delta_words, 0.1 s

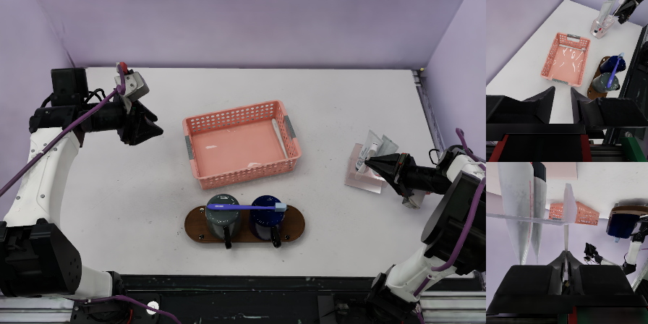R 308 810 483, -72 51 46, -47 12 -87, 6. L -203 687 518, 80 41 43, 48 0 -88, 34. Camera 952, -1 86 52, 100 1 0

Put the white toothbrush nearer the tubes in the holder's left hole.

R right 3 down 17 away 3 tipright 1 close 6 L right 0 tipaway 0 open 1
